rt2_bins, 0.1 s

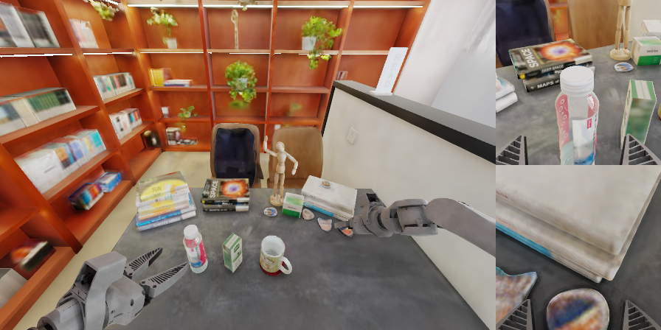R 381 -394 23, 56 -2 -83, -3 -100 0, 80. L 157 227 171, 78 -36 -50, -42 -91 0, 85. Base. Camera -113 25 649, 84 -1 -55, 0 -100 0

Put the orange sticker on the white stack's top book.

0 130 128 128 128 127 128 94 128 128 128 128 128 128 72 128 128 128
